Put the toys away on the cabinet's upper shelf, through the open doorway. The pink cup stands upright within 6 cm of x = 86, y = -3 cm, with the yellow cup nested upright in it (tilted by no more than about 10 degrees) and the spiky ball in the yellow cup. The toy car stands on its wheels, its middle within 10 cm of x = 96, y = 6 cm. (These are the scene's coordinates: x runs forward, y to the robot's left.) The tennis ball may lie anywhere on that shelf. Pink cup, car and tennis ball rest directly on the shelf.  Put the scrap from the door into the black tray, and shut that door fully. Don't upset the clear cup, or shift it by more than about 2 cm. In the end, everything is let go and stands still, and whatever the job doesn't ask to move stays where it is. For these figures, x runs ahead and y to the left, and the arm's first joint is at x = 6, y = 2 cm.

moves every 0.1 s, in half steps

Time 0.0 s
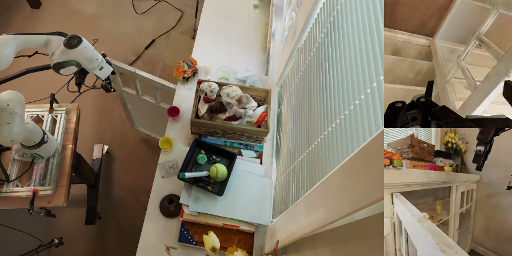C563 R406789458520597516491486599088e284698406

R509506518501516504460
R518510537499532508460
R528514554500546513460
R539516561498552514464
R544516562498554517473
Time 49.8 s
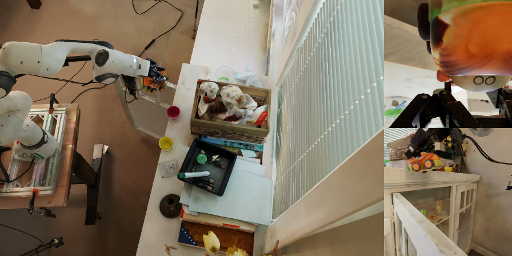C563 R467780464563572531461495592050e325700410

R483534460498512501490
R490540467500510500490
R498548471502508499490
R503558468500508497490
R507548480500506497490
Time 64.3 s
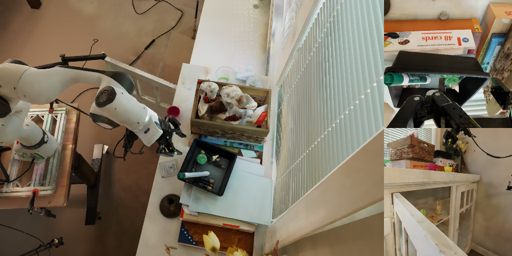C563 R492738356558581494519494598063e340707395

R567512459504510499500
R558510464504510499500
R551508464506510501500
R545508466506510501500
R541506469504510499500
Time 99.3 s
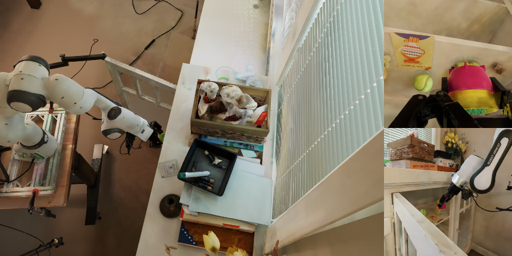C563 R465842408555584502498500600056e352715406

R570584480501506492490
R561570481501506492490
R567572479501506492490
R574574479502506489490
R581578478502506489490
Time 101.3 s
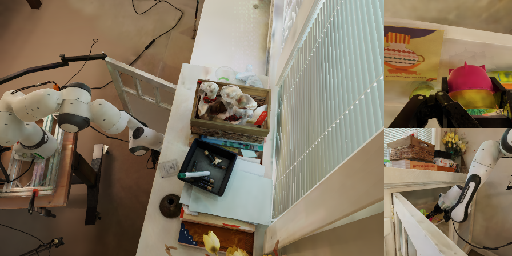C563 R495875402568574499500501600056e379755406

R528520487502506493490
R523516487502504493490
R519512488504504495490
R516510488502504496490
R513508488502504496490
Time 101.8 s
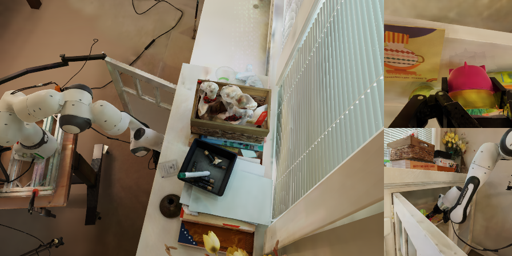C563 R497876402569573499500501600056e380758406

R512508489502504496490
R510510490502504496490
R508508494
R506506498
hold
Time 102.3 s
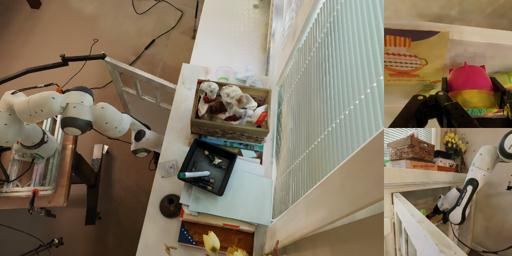C563 R498878401570572499503499600056e380760405

hold
R500496500
R497496500
R497496500
R497498500
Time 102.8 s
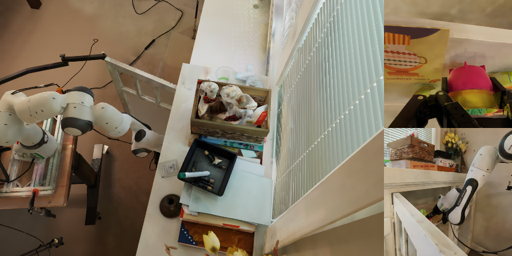C563 R499877401570571499502500600056e380761405

R496498501
R496498501
R496498501
R496498501
R496498501
R496498501
R496498501
R496498501
R496498501
R496498501
R497498500
R497504500
R497510500
R498516501
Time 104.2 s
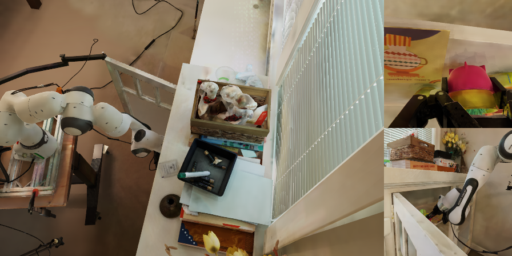C563 R498878401570572499502500600056e380761405

R500520500
R503524500
R504528499
R504532499
R507534500
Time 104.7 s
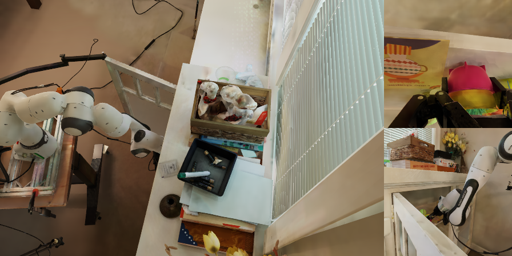C563 R497879401569572499502500600056e380761405

R510534500
R512538499
R512538499
R500500500
hold
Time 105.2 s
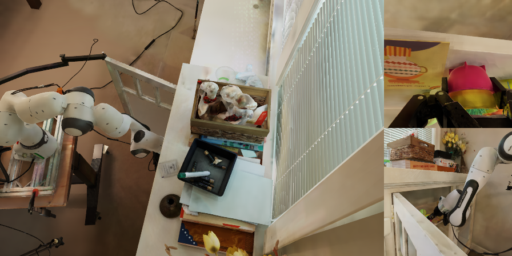C563 R497880401570572499502500600056e380762405

hold
hold
R500500500500500500514
R500500500500500500513
R473488501500500503513
R446476501500500507508
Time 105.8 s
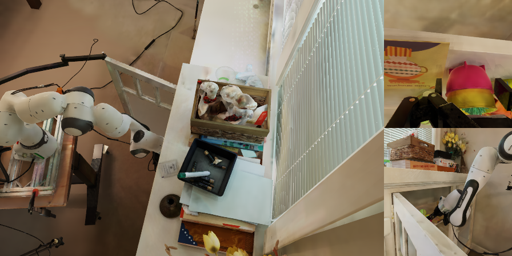C563 R496879401570572499502500600070e380760405

R437472503500500507500
R410446508500500513500
R391426515499498516500
R385396524502496519500
R385374530502496519500
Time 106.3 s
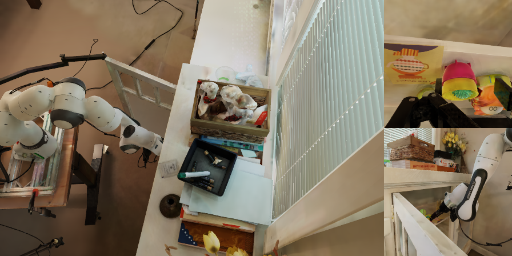C563 R482869403566575500502499600070e374744406

R391362538501496522500
R397358546503494523500
R404358555503492523500
R412358559503492523500
R418362564503492523500
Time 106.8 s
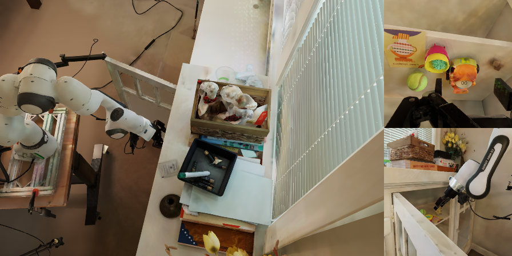C563 R469846411559581503498497600070e357719407

R426364568501492522500
R433366574501494522500
R438368577503494520500
R441376585503496520500
R445382589503498520500
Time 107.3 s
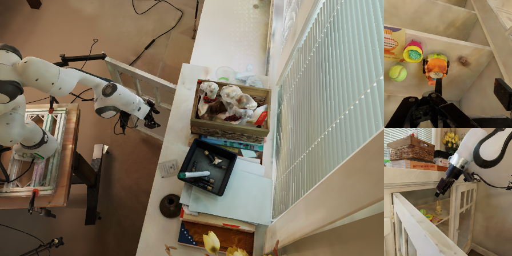C563 R458821427548587508490496599070e334703408

R454406588502500519500
R463428583500500517500
R475444577499502516500
R491462552497504512500
R498470554497504512500
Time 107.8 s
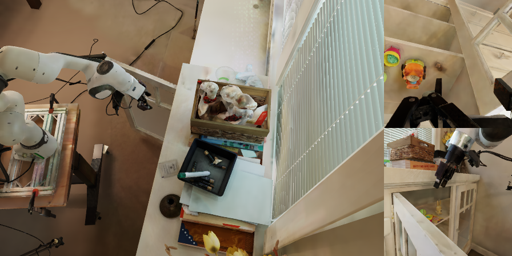C563 R447808444539591511486494599070e321699409

R500472560494504512500
R500472573495502514500
R504474562496504511500
R506478564494504512500
R506484568494504512500
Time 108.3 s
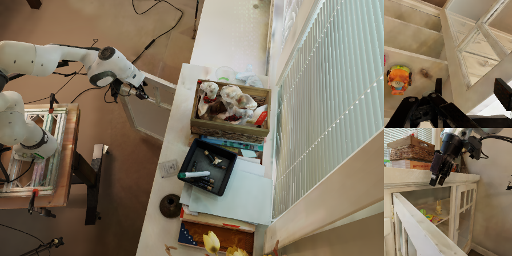C563 R442804458531594512483494598070e320699411

R506488578492504513500
R514492565493504510500
R516498568490504510500
R517504572490506510500
R517506582490506513500
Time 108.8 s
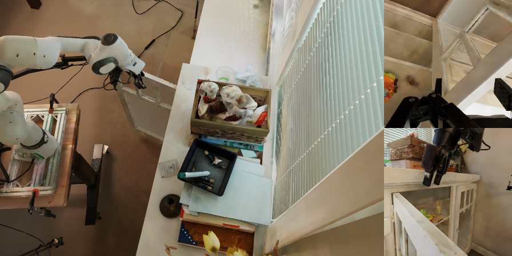C563 R438803472524597510480495598070e322700414

R521506567493506510500
R522504571492506509500
R520506573490504510500
R517506582490504513500
R520504570492506509500
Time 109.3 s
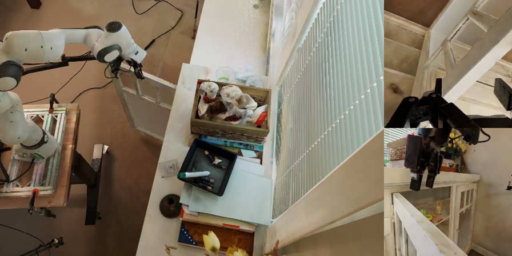C563 R434803487516598508478495597070e328702419

R526506573492506509500
R525510576490506507500
R524510582489506508500
R528510569490508507500
R531512564491508504500
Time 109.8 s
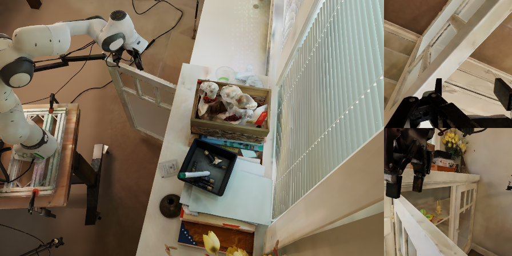C563 R431804501510599507475496597070e334706425

R538514554492510503500
R539514545491510502500
R539512541491510502500
R538510534493510500500
R536508528492510499500
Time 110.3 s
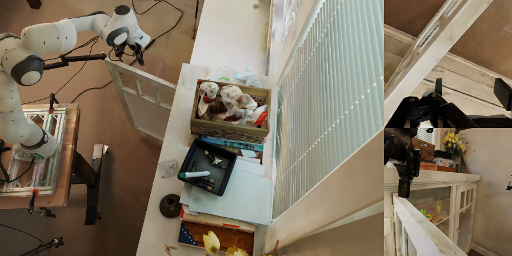C563 R431806510507600506475496597070e339710429

R534508522492510499500
R533506520492510499500
R532506519492510499500
R533508517493510498500
R532506513493510498500
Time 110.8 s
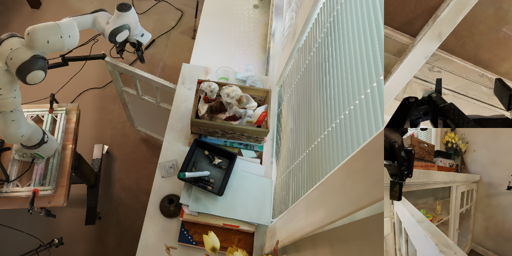C563 R432807514506600506474496597070e341712431

R533506507493510498500
R532504503493510498500
R532504499493512498500
R530504497493512498500
R530504497493510498500
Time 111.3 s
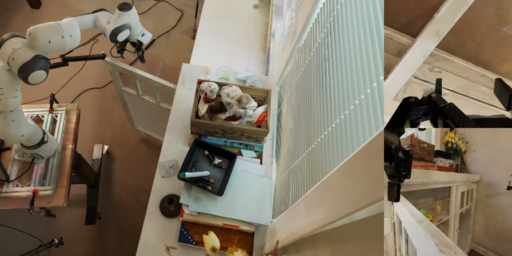C563 R432808514506600504476497597070e342713432

R528502501495508496500
R524498505498506497500
R516494505
R508492504
R503492500
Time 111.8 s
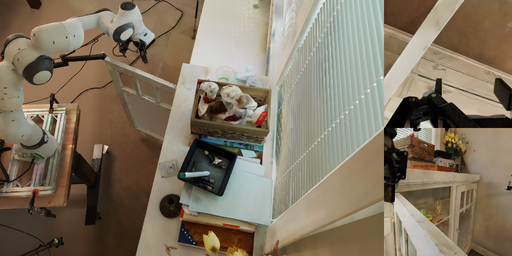C563 R436808515507600502479499598070e344715434

R499494498
R498498497
R496500495
R496500495
R496500495
R496500495
R495500496
R495500496
R495500496
R496498498
R498498497
R498498497
R498498497
hold
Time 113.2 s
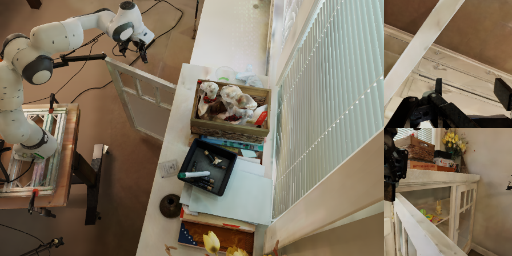C563 R436808514507600502479500598070e344715434

hold
hold
hold
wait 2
R499530498
R497560492
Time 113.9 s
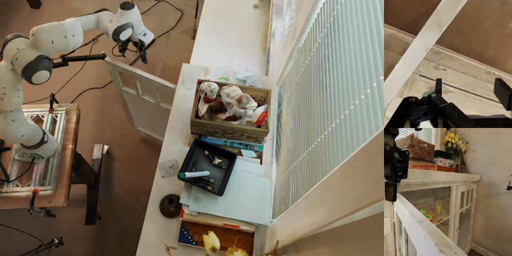C563 R435809514508600502479500598070e343714433

R497566492
R487572477
R483570465500498497500
R482560463
R472536443502494493500
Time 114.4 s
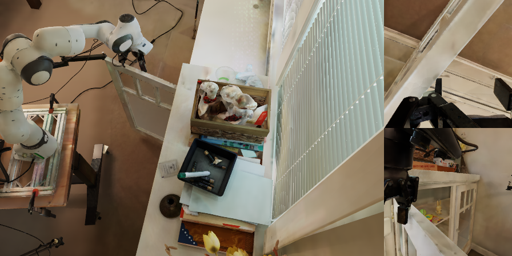C563 R433821510507600502479500598070e344714433

R466512428503492490500
R456498413502490489500
R451494396500490487500
R451494389500492487500
R452494393500492487500
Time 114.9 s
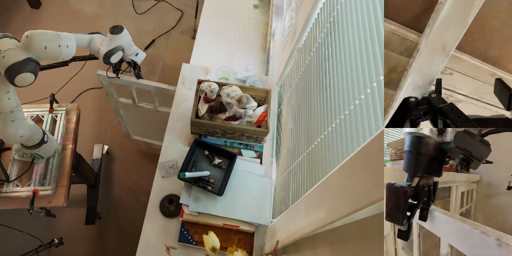C563 R427823496515599506475498597070e335707425

R456494393500494487500
R462494393502496486500
R469494400502496486500
R478494399502498486500
R484494396502500486500
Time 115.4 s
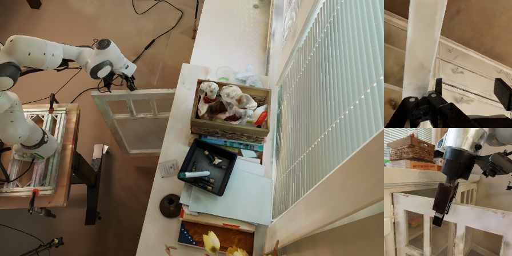C563 R422823480521597507474499597070e325701418

R489492403502500486500
R496492402502502486500
R502492400502502486500
R507492407500502487500
R516492405500504487500
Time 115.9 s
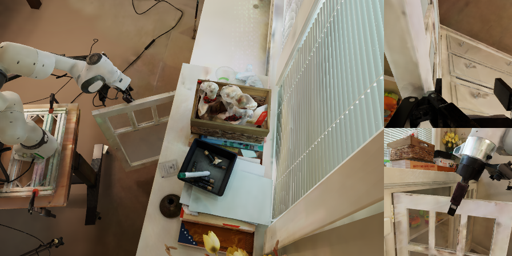C563 R422823461530595509477498597070e317698411

R522492403500504487500
R526492408500504487500
R533492407499504486500
R540492407499506486500
R542494413500506487500
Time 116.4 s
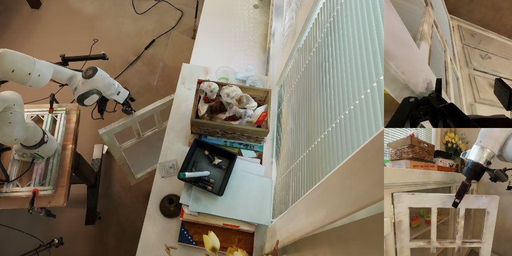C563 R426823444537593508482499598070e315697407

R549494415500506487500
R554496416500506487500
R558498424500506487500
R566504425498506487500
R574512426498506487500
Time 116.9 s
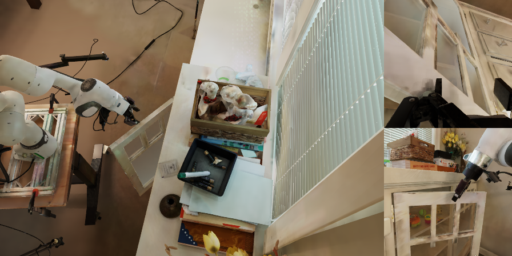C563 R432822430544590507488498599070e316698405

R578516431499504488500
R590518434499506488500
R600518437499506488500
R601518441499506488500
R608518443499504488500
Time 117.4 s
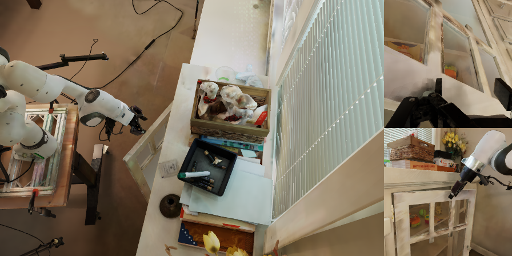C563 R444823417551586505492499600070e325700405

R610518447499504488500
R608518453500504490500
R590516470501502492500
R581516478501502492500
R575514486502500493500
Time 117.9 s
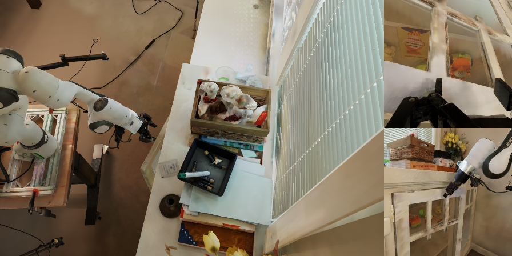C563 R455825409555583503495500600070e334703404

R570512490501500494500
R566510490
R560510490501500494500
R554510492
R551510494
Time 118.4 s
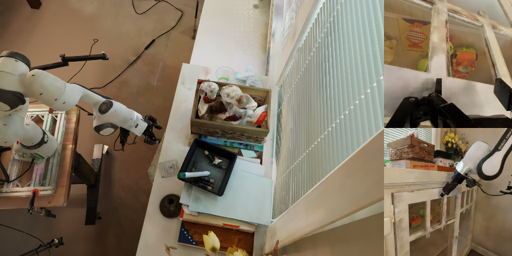C563 R462825407557582502496500600070e339706403

R548510494501500494500
R548508494
R546508495
R539508495
R535506496
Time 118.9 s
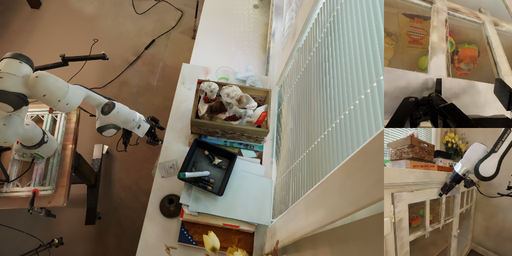C563 R465826406558581502496500600070e342707402

R530506497
R529506498
R529506498
R524506499
R520506500
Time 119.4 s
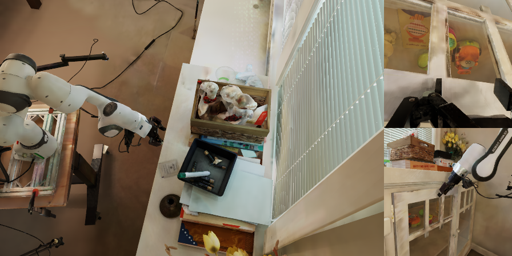C563 R468826405559581502496500600070e344709402

R511504502
R504502502
hold
R494498502
R493496500
R493496500
R493496500
R493496500
R493496500
R493496500
R493496500
R493498500
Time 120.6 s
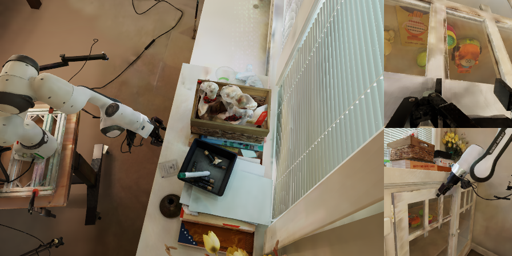C563 R469827405559581503496499600070e345710402

R493498500
R494500499
hold
hold
hold
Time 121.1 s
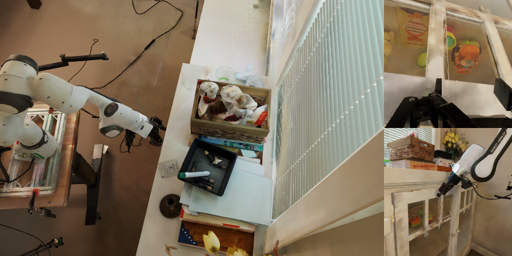C563 R468826406559581503496499600070e344709402

R507500500
R513500498
R518500497
R522500496
R529500495
R531502494
R534506495
R536510495
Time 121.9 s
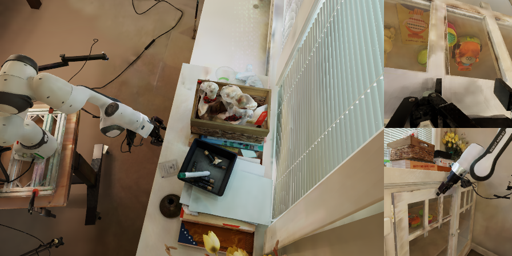C563 R470825405560580503496499600070e345709401

R538512494
R541512494
R541512494
R541514494
R541514494
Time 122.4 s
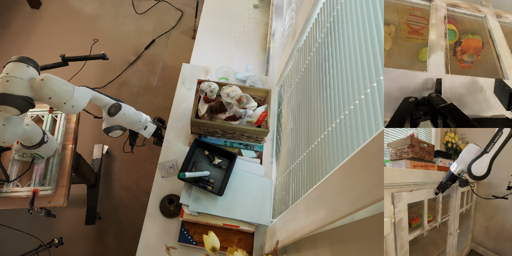C563 R473825405560580503496499600070e346710401

R541514494
R542512493
R500500500
hold
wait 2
R471496505
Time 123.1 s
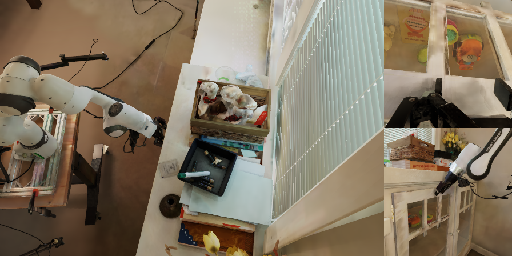C563 R473825405559581503496499600070e346710401

R443492511
R444492509
R431480512
R424468512
R417460513
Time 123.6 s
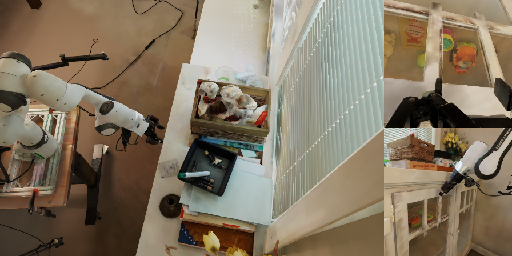C563 R463823407559581503495500600070e339706402

R434466510
R417450513
R399434516
R417446513
R439462509
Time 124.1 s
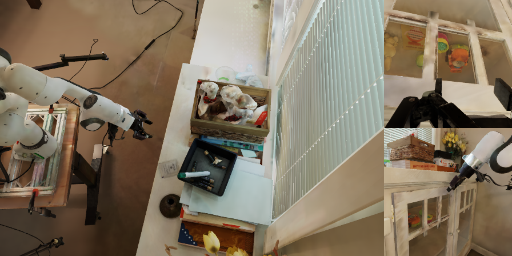C563 R449815409560580503494500600070e324700404

R465482507502506503500
R484496502501504504500
R496502498501504504500
R500504497
R503502498
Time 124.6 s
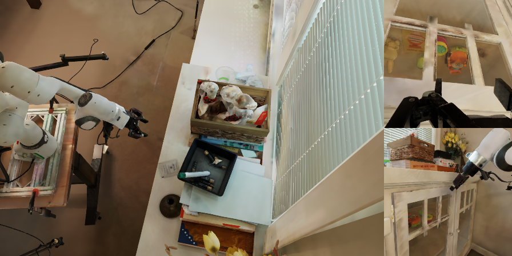C563 R445813409559581503495500600070e319698404

R506498501
R508496501
R508496501
R506498501
hold
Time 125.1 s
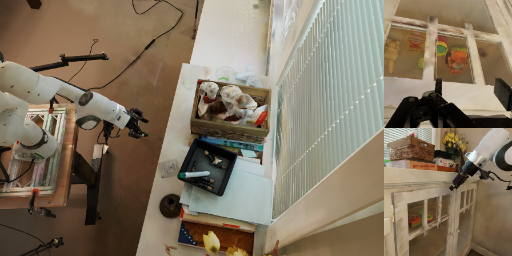C563 R446813409559581503496499600070e319698404

hold
hold
hold
hold
hold
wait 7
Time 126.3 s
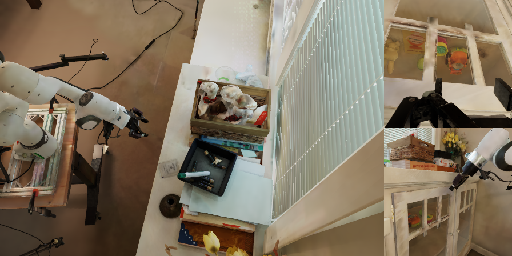C563 R446813409559581503496499600070e319698404

done
